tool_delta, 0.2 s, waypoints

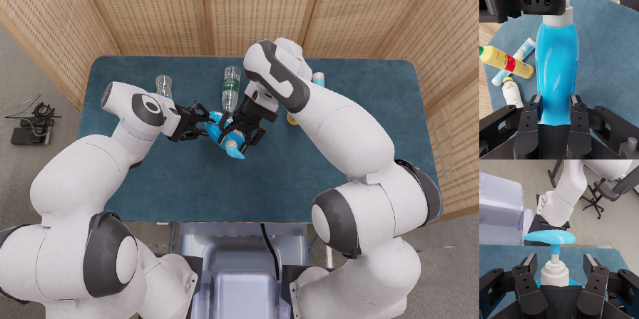R -15 882 335, -48 56 -68, -86 -44 25, 58. L -90 929 416, 71 70 5, -49 54 -68, 30. Camera 1156, 1 95 31, 100 -1 0

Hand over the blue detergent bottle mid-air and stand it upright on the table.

R495495498499500501501 L505498497501501501470
